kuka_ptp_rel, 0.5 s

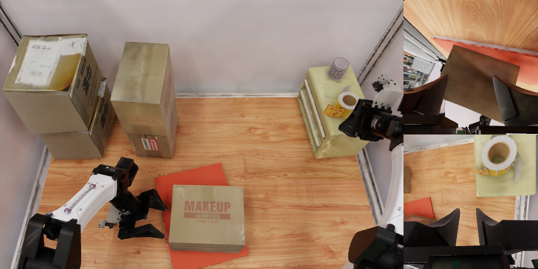R joints -23 107 114 -57 -30 -7, 448 -407 272, 71 24 -67, 5 -96 -29, 34. L joints -14 101 63 -65 31 -104, 229 127 79, -31 -45 -83, 94 -2 -34, 87. Camera -6 -5 1027, 49 1 -87, 0 -100 -1

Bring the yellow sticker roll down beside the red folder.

R: PTP_REL {A1 -0.58, A2 8.19, A3 11.59, A4 3.94, A5 2.84, A6 -4.63}
R: GRIP(34.7)
L: GRIP(87.6)
